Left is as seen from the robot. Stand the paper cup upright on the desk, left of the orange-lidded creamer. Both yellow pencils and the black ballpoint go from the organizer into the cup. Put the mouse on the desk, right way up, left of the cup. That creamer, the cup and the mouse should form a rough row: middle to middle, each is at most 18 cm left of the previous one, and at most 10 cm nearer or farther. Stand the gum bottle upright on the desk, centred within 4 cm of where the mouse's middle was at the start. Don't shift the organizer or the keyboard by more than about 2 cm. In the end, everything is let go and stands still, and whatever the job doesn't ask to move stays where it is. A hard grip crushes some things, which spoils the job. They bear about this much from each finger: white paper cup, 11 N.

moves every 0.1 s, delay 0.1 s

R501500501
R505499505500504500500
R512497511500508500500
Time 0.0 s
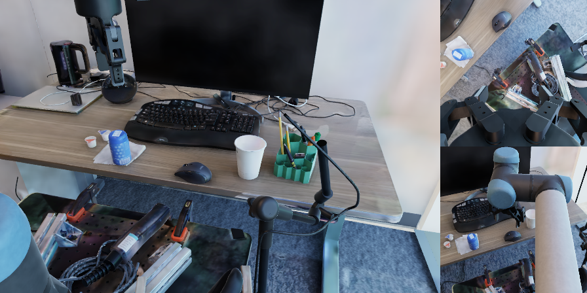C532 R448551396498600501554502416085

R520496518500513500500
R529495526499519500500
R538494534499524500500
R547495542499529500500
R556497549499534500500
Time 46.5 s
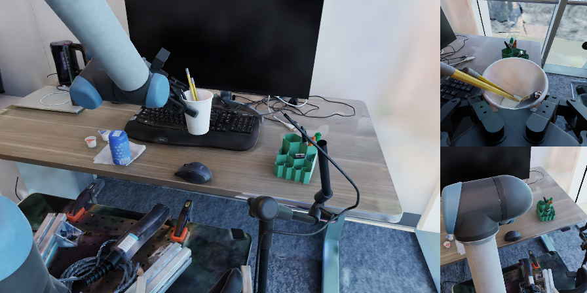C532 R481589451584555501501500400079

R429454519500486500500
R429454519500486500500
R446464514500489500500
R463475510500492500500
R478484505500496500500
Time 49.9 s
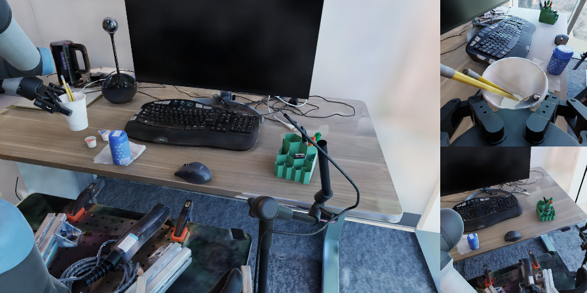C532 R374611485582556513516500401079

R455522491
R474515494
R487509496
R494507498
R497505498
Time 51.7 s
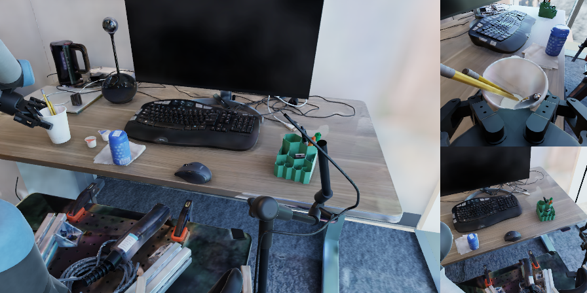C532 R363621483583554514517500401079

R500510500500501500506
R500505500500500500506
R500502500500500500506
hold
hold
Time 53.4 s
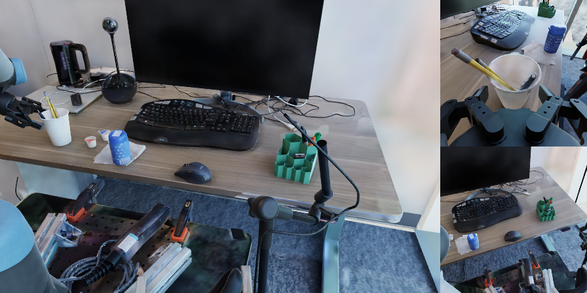C532 R354617481583554514516500401085

R466432494502506514500
R476424496502508518500
R485423497502509519500
R491424498502509519500
R496442500502507515500
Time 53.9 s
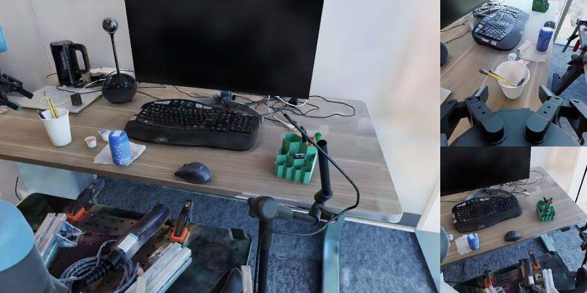C532 R345597480575566509509502400085

R498459500502505510500
R500474501502503506500
R501484501501502503500
R501489501
R501492501
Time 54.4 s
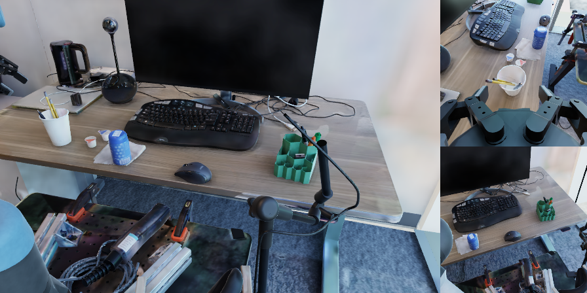C532 R345589479569572506505504400085

R501494501
R501496501
R501498501
hold
hold
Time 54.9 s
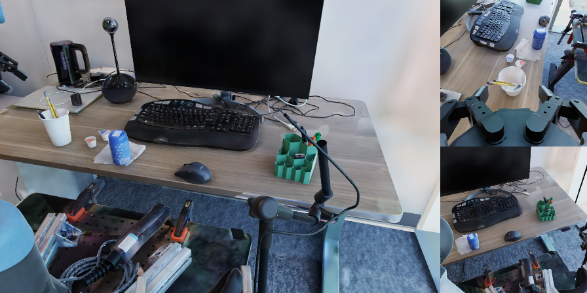C532 R345587480569572506504504400085

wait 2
R506503501499500501500
R524509506498502503500
R553518511495506506500
R587528515493509510500
R622538515490513515500
R604532511492511513500
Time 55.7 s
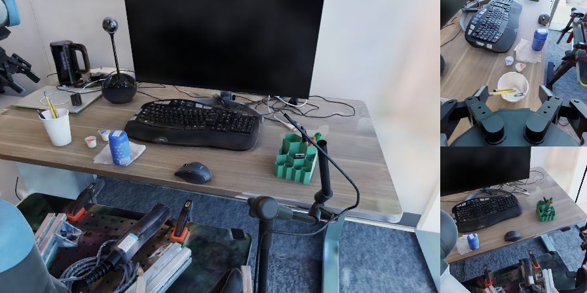C532 R359591483565576499499500400085

R626539505492513517500
R645544495493514520500
R619536493494511517500
R639542481496513521500
R602531482497509516500
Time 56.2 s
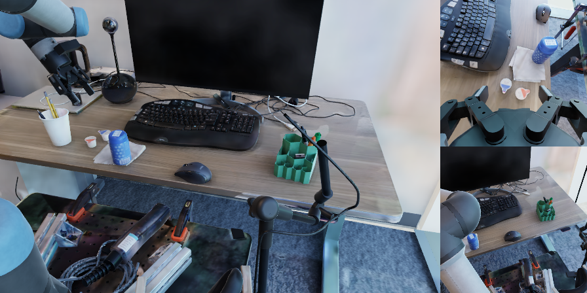C532 R398603484549586485486491401085

R622536468499511520500
R592528473500508515500
R612533458502510519500
R625537442505511521500
R602530449505509517500
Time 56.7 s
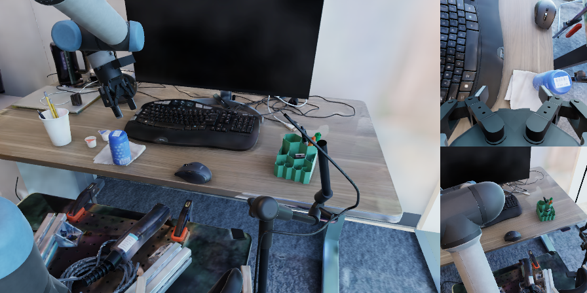C532 R432613476530593480478487403085

R608532435508509519500
R604530425511509518500
R580524438509507514500
R577522431511506514500
R568520430512506512500
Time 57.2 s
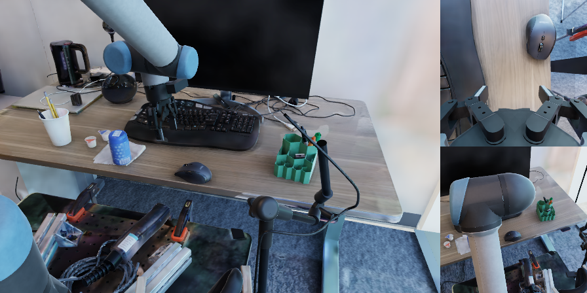C532 R463621457511598486471490405085

R561518429513505511500
R551515435513505509500
R536511449510504506500
R522507466507502504500
R512504480504501502500
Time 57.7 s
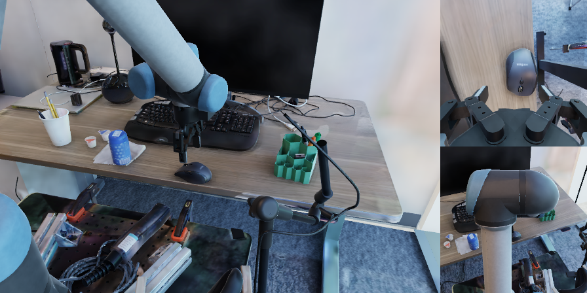C532 R479626439501600498467498406085

R505503489
R502502495
R500501497
hold
hold
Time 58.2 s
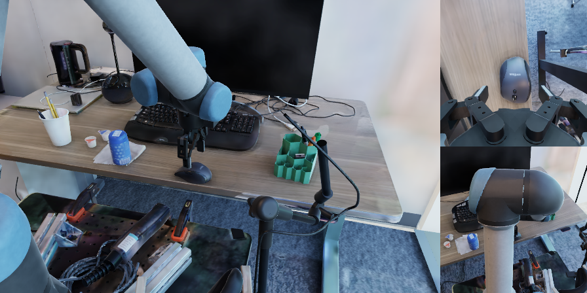C532 R481626437500600500467500406085

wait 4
R500506499500498500500
R499512498500496500500
R499514497500495500500
R499519497500496500500
R499522498
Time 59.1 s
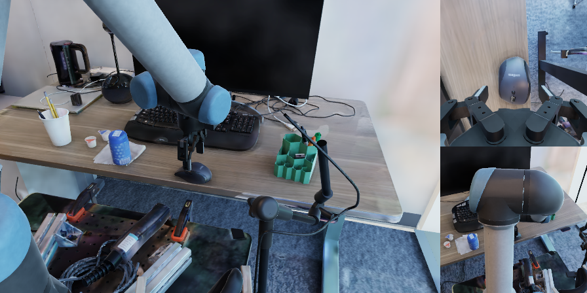C532 R480628436500600500470500405085

R499524499
R500524499
R500524499
R500519499
R499514499
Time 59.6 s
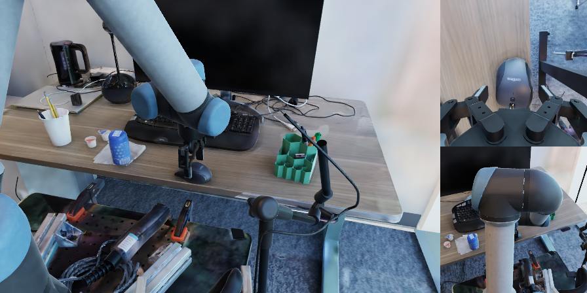C532 R480634436500600500471501404085

R499509499
R499506499
R499504499
R499503499499500501460
R500501499499500501460
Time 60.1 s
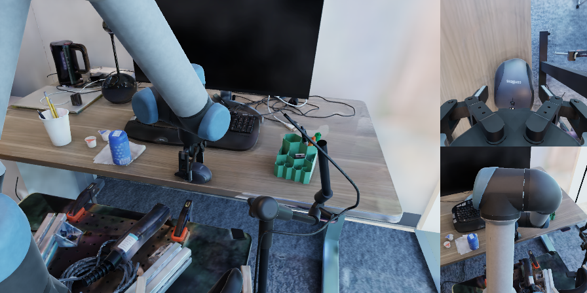C532 R480636436500600500471500404085

R500499500500500500460
R500496500
R501494501500500500460
R501492500500500500460
R501486501500500500460
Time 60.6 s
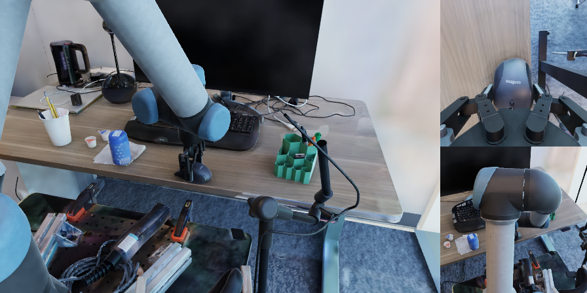C532 R480636435500600500471500404063

R501479501500500500460
R501472501
R501467502
R501472502
R502479502
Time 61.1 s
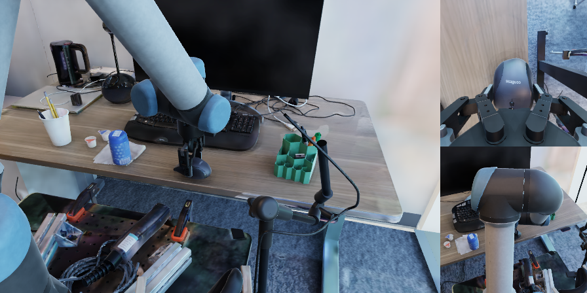C532 R480630435499600499471499404063

R502486502
R502491502
R501494502
R501495502
R501496501
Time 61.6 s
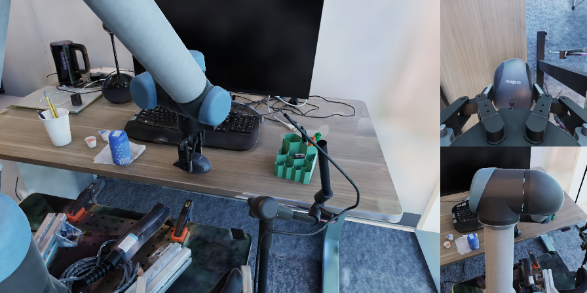C532 R480627435499600499471499404063

R501497501
hold
hold
hold
hold
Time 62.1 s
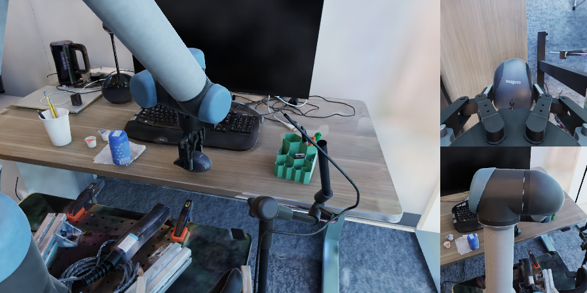C532 R480626436500600500471500404063

hold
R498500504500498500490
R492497516500494500490
R482492535500488500490
R467486558500480500490
R448479581500472500490
R426472600500464500490
R435477582500470500490
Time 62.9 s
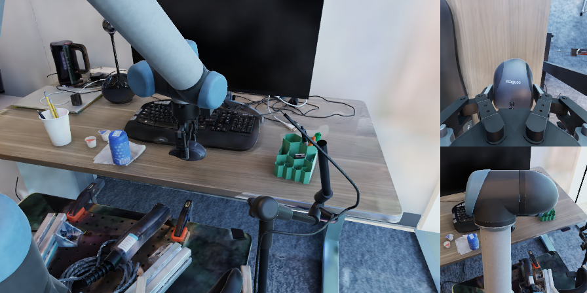C532 R472622451500600500488500401063

R415472590499465500490
R391466594499461500490
R407472575499468500490
R381466580499462500490
R408475557499472500490
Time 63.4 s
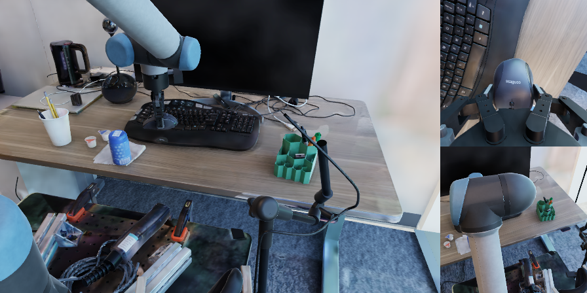C532 R445612478500600500525500403063

R379468560499465500490
R405476543500473500490
R372468545500466500490
R400476532500474500490
R368468531499467500490
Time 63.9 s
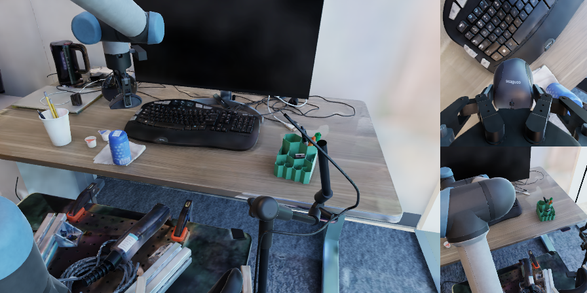C532 R413603493500600501554500416063

R397476521499475500490
R368468516499468500490
R397477509499476500490
R373470503499470500490
R402479499499477500490
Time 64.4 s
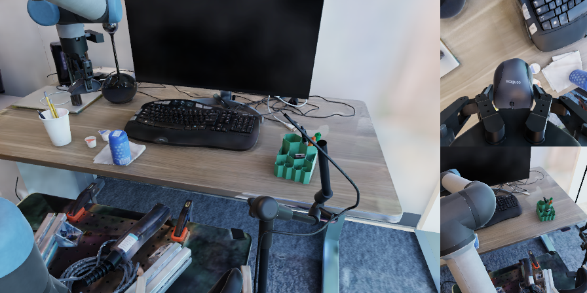C532 R379593499500600500576500435063

R383474492500473500490
R373471484500471500490
R397478485500477500490
R397477479499477500490
R410481477499479500490
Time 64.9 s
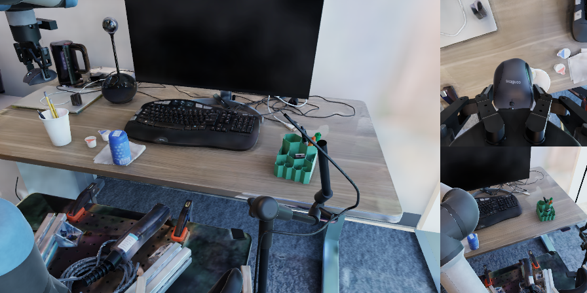C532 R346585496500600501590500457063

R427485479499483500490
R448491484499488500490
R468496490499493500490
R482500494500496500490
R490502497
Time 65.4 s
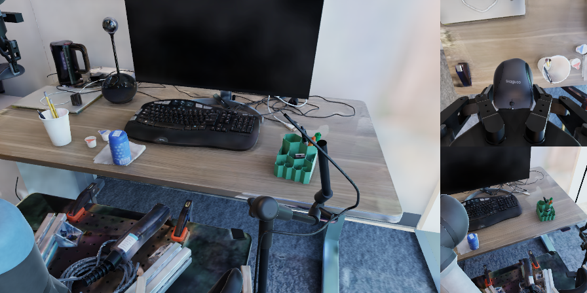C532 R329580491500600500595500470063

R494503498
R496504498
R497504499
R499503499
R500503499
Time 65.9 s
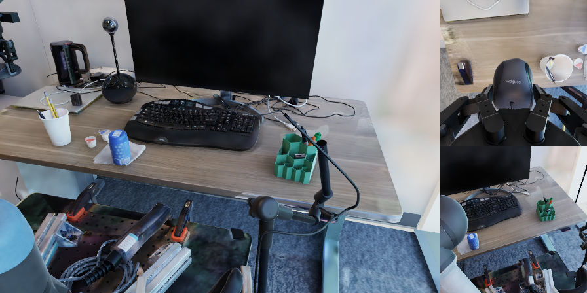C532 R327580490500600500596500471063

R501502500
hold
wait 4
R500511502
R499542506
R498583508
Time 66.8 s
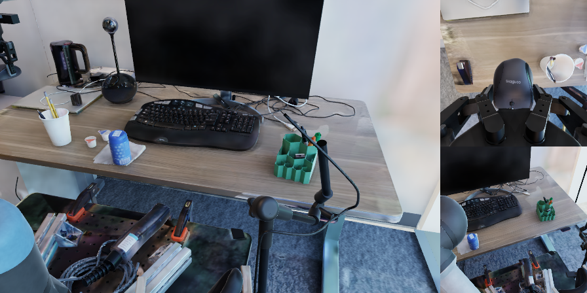C532 R327582491500600500596500471063

R498623508
R499608505
R501621500
R503618494
R503603492
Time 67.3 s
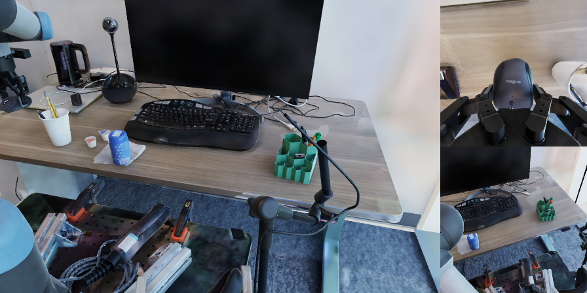C532 R326615492500600500596500471063

R503575493
R502547494
R502525497
R501512498
R501505499
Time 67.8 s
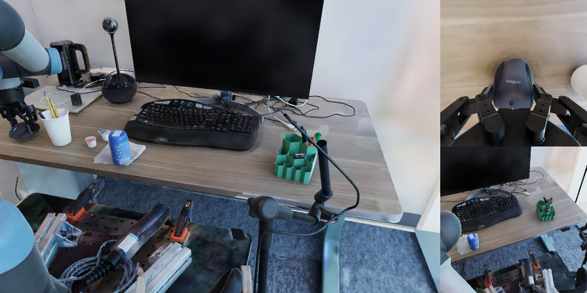C532 R327633490500600500596500471063

R500502500
hold
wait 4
R500503501
R500507501
R500507501
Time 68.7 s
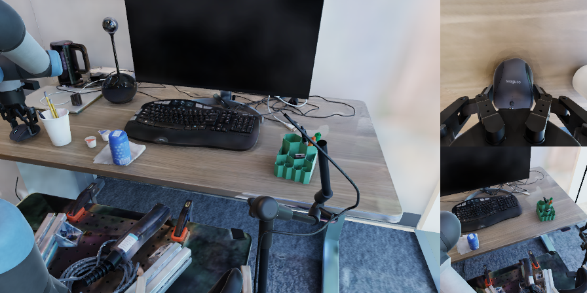C532 R327634490500600500596500471063

R500506501
R500503500500500500522
R500502500500500500522
R500500500500500500522
R500500500500500500522
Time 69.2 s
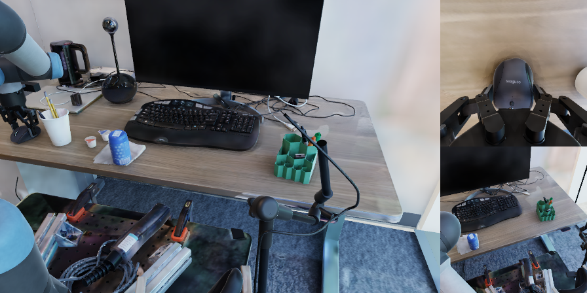C532 R327636490500600500596500471064

R500500500500500500521
R500500500500500500506
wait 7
R500483500
R500466500
R500444500500505500500
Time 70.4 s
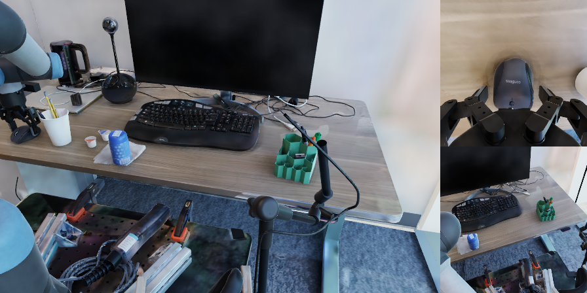C532 R327634490500600500596500471085

R500426501500510500500
R500414501500516500500
R500429501500515500500
R500426500500518500500
R500422500501520500500
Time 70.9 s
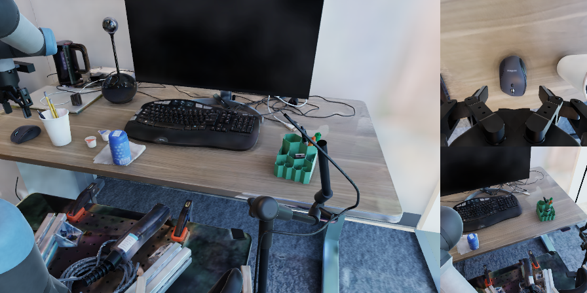C532 R327615490500600499592500460085

R500415500501523500500
R500412500501524500500
R500413500501524500500
R500433500500518500500
R500453499500512500500
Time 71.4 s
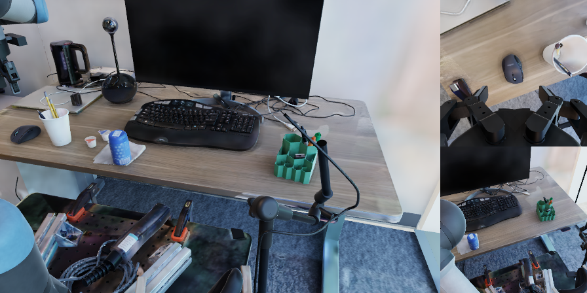C532 R327592491500600499580499439085

R500471499500507500500
R500483499501504500500
R500489499
R500492500
R500494500
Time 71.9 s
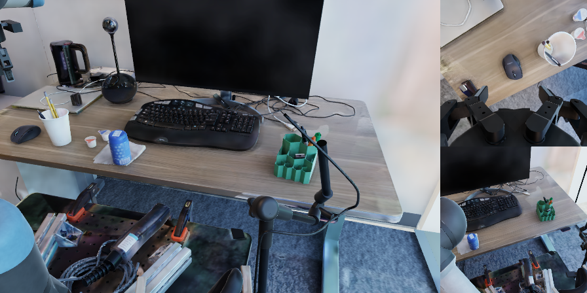C532 R327586490500600500575499434085

R500496500
hold
hold
hold
R499502499
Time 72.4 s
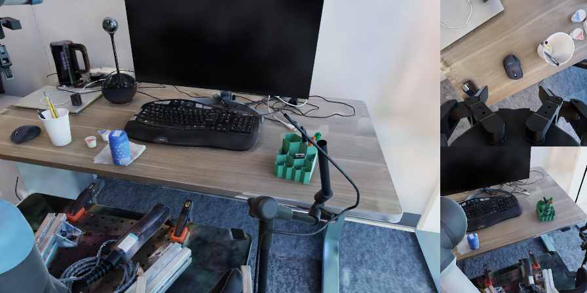C532 R327585490500600500575500434085

R499502499
R499502499
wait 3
R505502501
R520505503
R542509504
R570514505500502500500
R597520502
R620525496500504500500
R600521494500503500500
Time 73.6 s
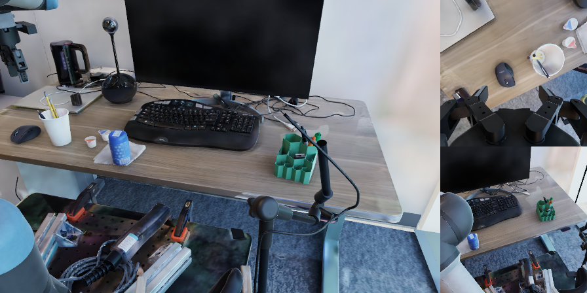C532 R345589491500600500575500434085

R611524485500504500500
R620528473500504500500
R597522476500503500500
R608526463500504501500
R612529451500504501500
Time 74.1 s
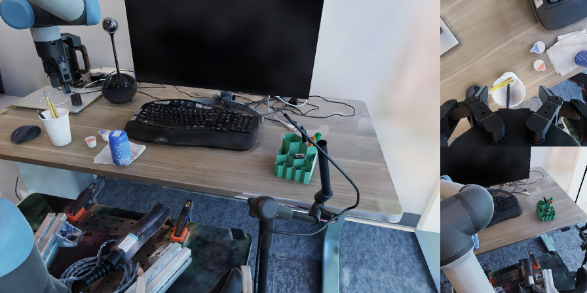C532 R377597486500600500573499431085

R590523458500503500500
R593526446500504500500
R590527438500504500500
R588529430500504500500
R581528428500504500500
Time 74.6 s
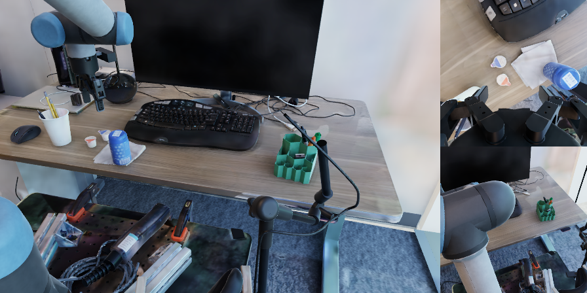C532 R406605471500600499570500429085

R567524434500503500500
R549518449
R531512466
R518507480
R510503490
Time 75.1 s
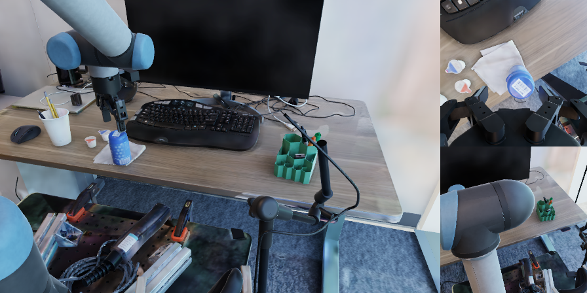C532 R422611455500600499569500427085

R506501495
R504500498
R503499500
R502499500
hold
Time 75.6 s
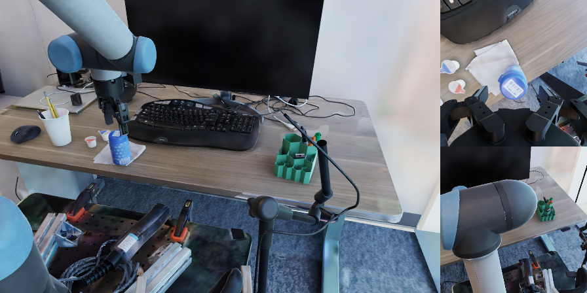C532 R423611453500600500569500427085

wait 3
R499506500
R498512500
R498512500
R498517499
R498520499
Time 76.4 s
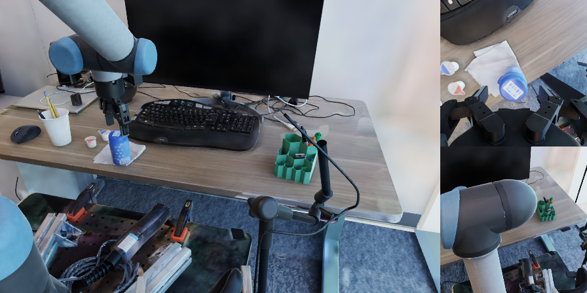C532 R424613453500600500568500427085

R498522499
R498523499
R498523499
R498520499
R498515499
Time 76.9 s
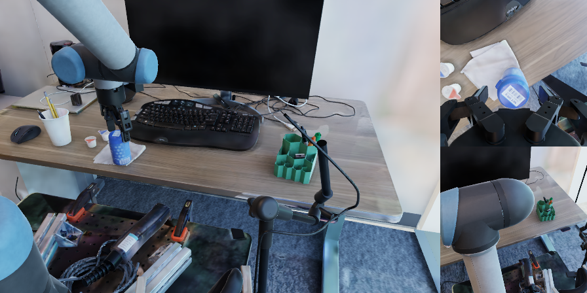C532 R424618453500600500568500427085

R498511499
R498507499
R498505499
R498504499500500500460
R498504499500500500460
